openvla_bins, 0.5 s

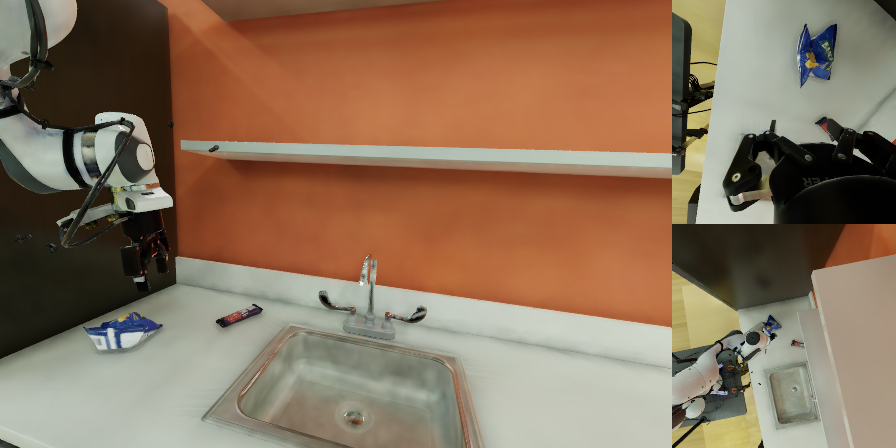R -401 128 635, 4 97 26, -15 -25 96, 88. Camera 549, 5 -99 -16

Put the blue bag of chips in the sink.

89 151 138 137 149 140 255
